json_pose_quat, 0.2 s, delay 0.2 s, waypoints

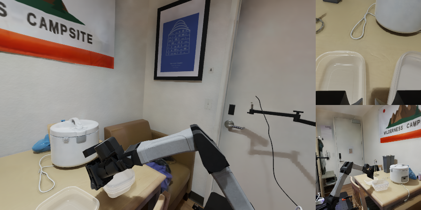R 539 234 101, 80 12 -58, 17 -98 3, 22. Camera 82 480 520, 57 -81 -14, -81 -58 7
{"arm": {"position": [0.539, 0.234, 0.101], "rotation": [0.024, -0.886, -0.084, -0.456], "gripper": 0.022}}

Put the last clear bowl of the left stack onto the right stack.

{"arm": {"position": [0.542, 0.246, 0.098], "rotation": [0.042, -0.881, -0.085, -0.464]}}
